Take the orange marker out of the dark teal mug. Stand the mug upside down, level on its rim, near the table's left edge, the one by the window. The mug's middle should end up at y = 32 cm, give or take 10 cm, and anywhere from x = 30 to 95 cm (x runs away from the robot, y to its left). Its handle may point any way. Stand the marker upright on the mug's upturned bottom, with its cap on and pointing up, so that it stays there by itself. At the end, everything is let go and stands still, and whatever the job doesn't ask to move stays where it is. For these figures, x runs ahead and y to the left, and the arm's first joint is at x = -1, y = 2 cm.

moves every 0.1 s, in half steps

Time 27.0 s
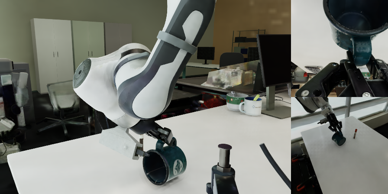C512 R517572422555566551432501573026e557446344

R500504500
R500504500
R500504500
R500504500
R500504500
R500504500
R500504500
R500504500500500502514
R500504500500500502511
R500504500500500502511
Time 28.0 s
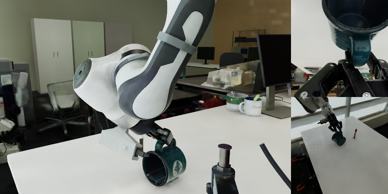C512 R517573422554567551432500573035e557447344

R502500498500500500506
R502492496
R498488496
R498486496
R498486496
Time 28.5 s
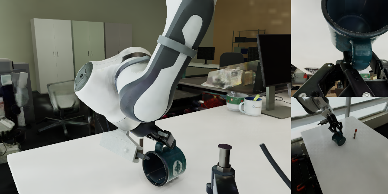C512 R517574422554567551432500573037e556447344

R500486496
R500488494
R502492494
R504498494490500508500
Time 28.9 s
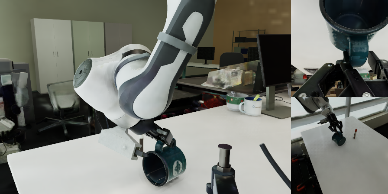C512 R516572422554567551432499573037e557446344

R506500494479500517500
R508504494469500529500
R510506494460500536500
R510504492458500542500
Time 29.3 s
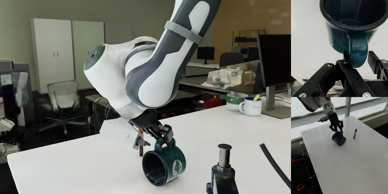C512 R516573423545578543432499573037e562442346

R510504490458500542500
R509504486458500542500
R507506482458500542500
R503506482458500544500
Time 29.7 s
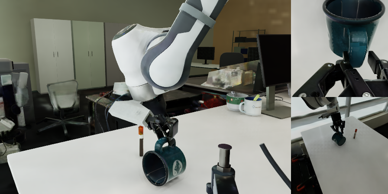C512 R517573423528592526432500573037e572437349

R503506486460500544500
R503504488460500544500
R502504490462500542500
R500502492464500542500
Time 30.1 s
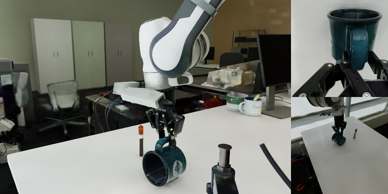C512 R517573422509599506432502573037e579435352

R498502494464500542500
R498502496464500542500
R498502500466500544500
R500502502466500542500
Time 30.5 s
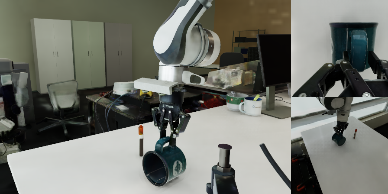C512 R517573421488599488431501573037e584434356

R500504500466500540500
R498506498468502535500
R492508502470502531500
R488510505479502521500
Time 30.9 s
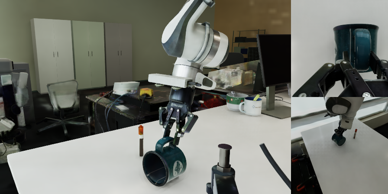C512 R519572420473593474431500572037e588434359

R484510507485502513500
R484510509492502510500
R482508507494502508500
R486506507494502506500
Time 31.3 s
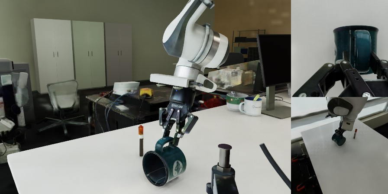C512 R518572420471591472431500572037e588435361

R488506509494504506500
R492506510496504504500
R496506510
R498504504
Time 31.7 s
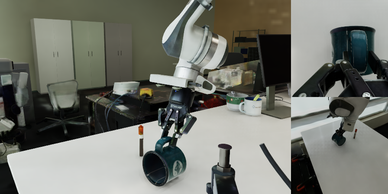C512 R517573421469590470432500573037e588436363

hold
hold
hold
hold
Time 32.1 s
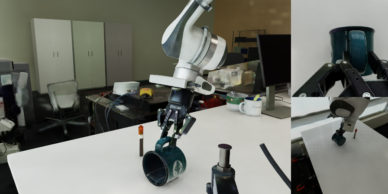C512 R516574421468590470432500573037e588437364

hold
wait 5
R502498498500500500462
R502498498500500500462
R504498498500500500465
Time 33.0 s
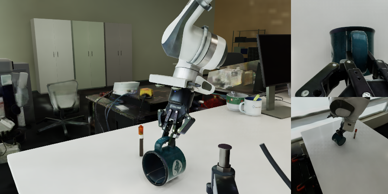C512 R516573421468590470432500573026e588437363

R504500498500500500473
R504500498500500500473
R504500498500500500473
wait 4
R490486492508500490490
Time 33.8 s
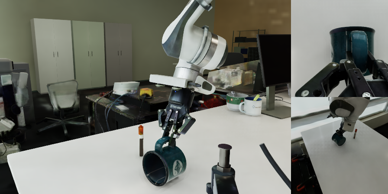C512 R516573421468590470432500573026e588436363

R479470483517498481490
R443450481527492473490
R411430484536484468490
R390434493533478476490
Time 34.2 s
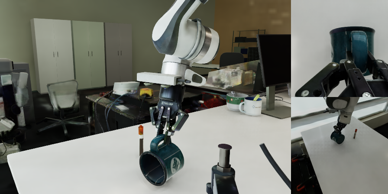C512 R510569416481595477427502568026e585435358

R382446506529476481490
R387466523523474487490
R420484532515482489490
R418496538512480491490
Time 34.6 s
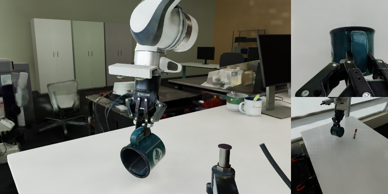C512 R497562414489598485419500559026e580435355

R410504540512476491490
R392504537514472491490
R404504531512478493490
R396502529514478493490
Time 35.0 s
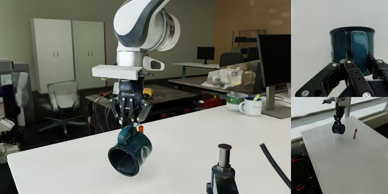C512 R486563415494599488412500548026e574440357

R394502531514476493490
R386500533516472493490
R402500531514478495490
R401508523520478493490
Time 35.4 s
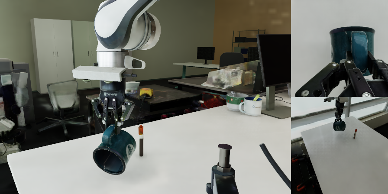C512 R475562416497600493407500537026e568445359

R399516517529476489490
R409518514529478489490
R416526498537484488490
R427534486545488488490
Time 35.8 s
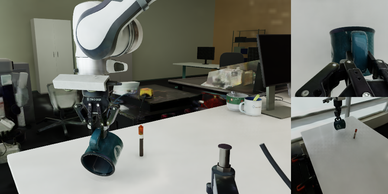C512 R466565414503600505404502526026e560450357

R441536479553494487490
R443538469559496489490
R450536464561496491490
R456536462560496493490
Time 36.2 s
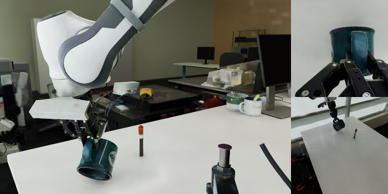C512 R461571407512595530403504525026e553453348

R460534462560496493490
R462532464560496493490
R466536466561496491490
R468538466563496491490
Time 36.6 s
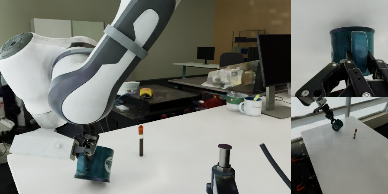C512 R459575400516583554403503525026e546456337

R465542470561496491490
R461544474559496491490
R459546480550496492490
R457544486542496494490
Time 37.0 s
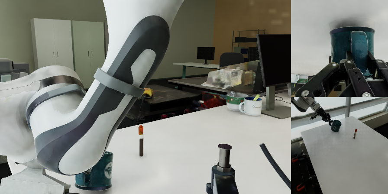C512 R459580394521566572404502526026e540464327

R458540492532494496490
R458536496524494499490
R460534498518494501490
R462532498514494501490
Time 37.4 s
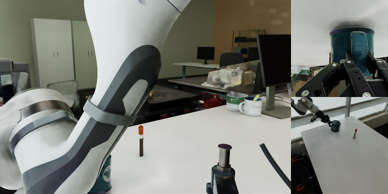C512 R458583392523559577404502527026e536471323

R462532498512492501490
R464532496512492501490
R464534494512492503490
R466530494510492502490
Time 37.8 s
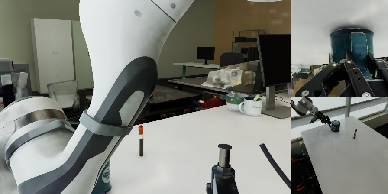C512 R457585391524557578404502528026e535474322

R466528494510492502490
R468522496508492502490
R468520498508492502490
R468518498508492502490
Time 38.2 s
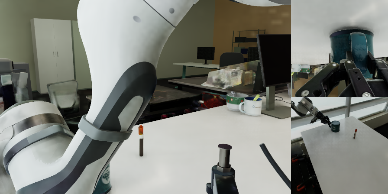C512 R457586391524557579404502528026e535475322

R468518498508492502490
R472516499506492502490
R478512499504494500490
R484506499
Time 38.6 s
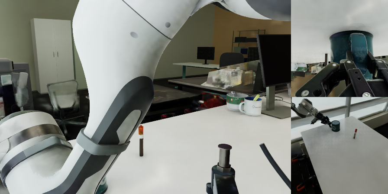C512 R454589391521554581403500525026e534478321

R492502500
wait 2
R504500500
R504500500
R504500500
R504500500
R504500500
R504500500
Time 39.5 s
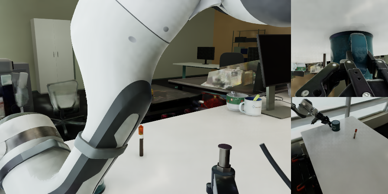C512 R453589391520554582403500524026e533480321

R504500500
R504500500
R504500500498500500523
R504500500498500500523
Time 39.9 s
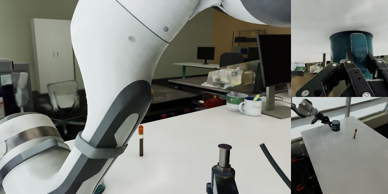C512 R453589391521554582403501524029e533479321

R504500500498500502523
R504500498500500502517
R502500496500500502509
R504498494
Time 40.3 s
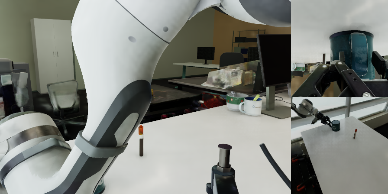C512 R453589392521554581403501524050e533479321

R504498494
R504498494
R502498494
R500500496
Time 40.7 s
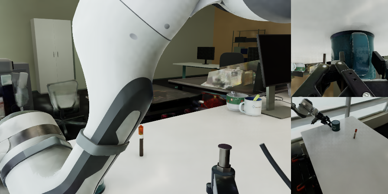C512 R453589391520555581403501524050e533479321

R500500496
hold
R495476482
R490452465
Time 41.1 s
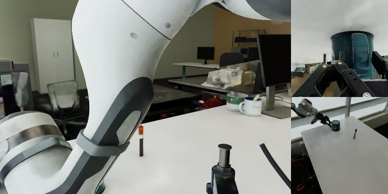C512 R453588390520555581403500524050e534478321

R490414451498504500500
R499382444496508500500
R523394481492514498500
R545418522488518497500
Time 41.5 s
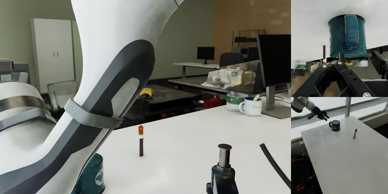C512 R450574384519555581403497525050e537471319

R561448557484520497500
R555476555486518495500
R553492563486516495500
R547500562484514497500
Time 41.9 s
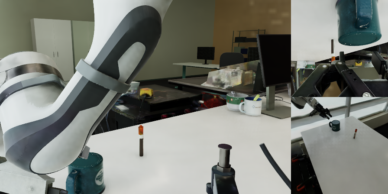C512 R458567394526558577406497534050e540464324

R547504568484516499500
R535504554486512499500
R535502560486512501500
R537500564484512501500
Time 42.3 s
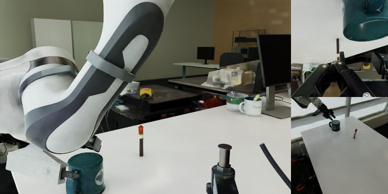C512 R464567404531561573408498540050e541462329

R541498572484514501500
R533498558486512501500
R533498562486512501500
R535500564486512503500
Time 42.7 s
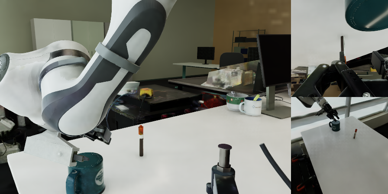C512 R469566414534565568411498546050e543460334

R539500572484514503500
R531502558486510503500
R531500564486510503500
R533498566486512503500
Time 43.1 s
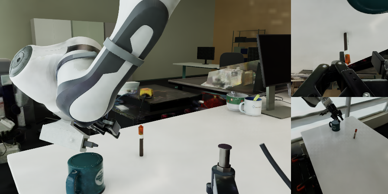C512 R475566424537568564414498552050e545459339

R537498572484514503500
R527500559486510503500
R525498565488510503500
R525498569488512505500
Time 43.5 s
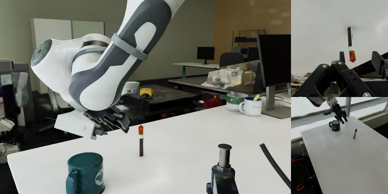C512 R481565434539571558418499557050e547459344

R526498577488514505500
R517500565488510505500
R515512561490508504500
R509524553490506504500
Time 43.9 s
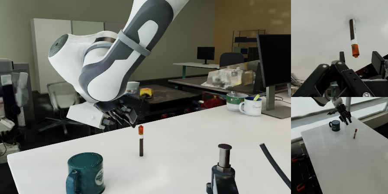C512 R487565443541574553421499562050e548459349

R508532546492506502500
R504536546492504502500
R498532540494504502500
R492534534494502502500
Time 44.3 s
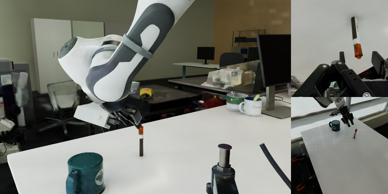C512 R490567448541576551423499564050e549460352

R489532525
R487532521
R485532519
R487532521
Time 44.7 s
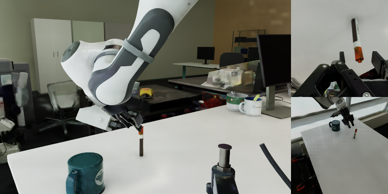C512 R491570449541576550423499564050e548461353

R487532521
R487530521
R487524521
R485518519
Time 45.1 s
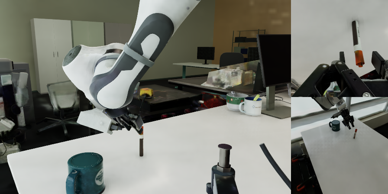C512 R491573449541576550423499564050e548463354

R485514517
R485512517
R485510515
R485504513
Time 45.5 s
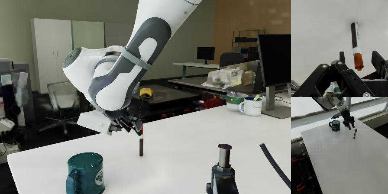C512 R491575451541577549423500564050e547464355

R488498509
R492494504
R498494500
R502494496
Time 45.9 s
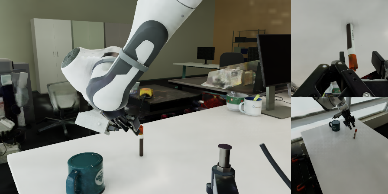C512 R489575452540577549423499564050e546466355

R506496496
R506498496
R506498496
R506498496
R504498496
R504498496
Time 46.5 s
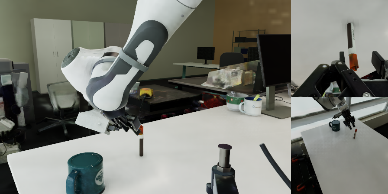C512 R489575452541577549423500564050e546466355

R502498496
R502498496
R502498496
R512516507
R523536517
R531550528
R530558534
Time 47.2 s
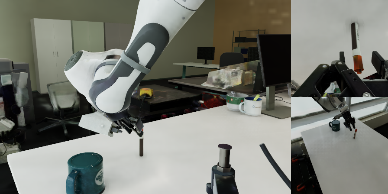C512 R493578453543577548424502565050e546467356

R524558535
R513544529
R507536524
R503528522504496502500
